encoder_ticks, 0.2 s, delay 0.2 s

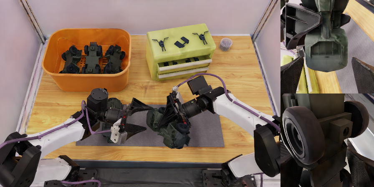R joints 27 81 49 -36 -69 43, 137 -54 184, -30 89 -35, -24 -42 -87, 69. L joints -35 69 28 22 65 72, 176 13 185, -20 -97 -14, -56 23 -80, 83. Camera -183 21 969, 51 2 -86, 1 -100 -1
2351,2971,2604,1635,1264,2539,69,1651,2835,2367,2301,2790,2868,83

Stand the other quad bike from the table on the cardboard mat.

2351,2971,2604,1635,1264,2539,29,1650,2834,2370,2302,2774,2857,85
